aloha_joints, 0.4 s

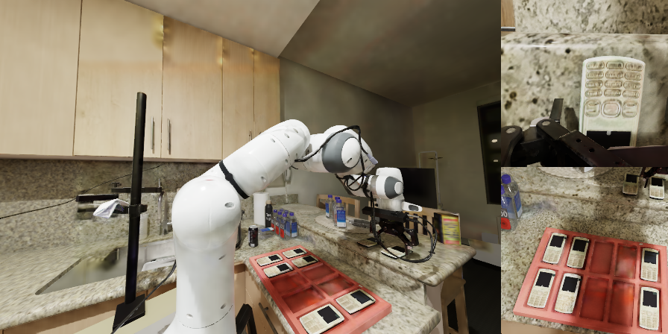R joints -22 55 10 -65 -8 119 5, 734 -213 141, -1 0 -100, 28 96 0, 86. Camera -126 -287 467, 65 76 5, 76 -65 -1
[-0.390, 0.952, 0.170, -1.140, -0.145, 2.072, 0.081, 0.97]

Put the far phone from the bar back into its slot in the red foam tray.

[-0.392, 0.951, 0.168, -1.159, -0.145, 2.105, 0.096, 0.97]
